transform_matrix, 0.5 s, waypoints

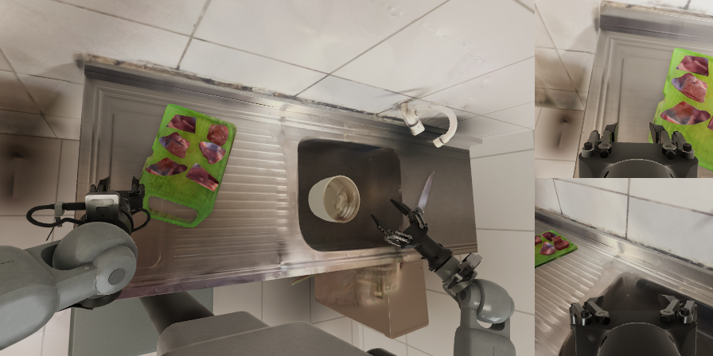R 297 -470 341, 70 35 -63, 51 -86 9, 84. L 358 177 189, 50 -12 -86, 5 -99 16, 49. Camera 286 223 903, 12 -49 -86, 0 -87 50
right matrix: 0.506 0.506 0.699 0.297 0.381 -0.858 0.345 -0.470 0.774 0.092 -0.627 0.341; gripper: 0.084
left matrix: 0.866 0.050 0.497 0.358 0.125 -0.985 -0.118 0.177 0.483 0.165 -0.860 0.189; gripper: 0.049

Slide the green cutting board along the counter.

right matrix: 0.512 0.551 0.660 0.293 0.429 -0.829 0.359 -0.476 0.744 0.099 -0.660 0.325; gripper: 0.078
left matrix: 0.899 0.270 0.345 0.300 0.252 -0.963 0.096 0.116 0.358 0.000 -0.934 0.161; gripper: 0.048
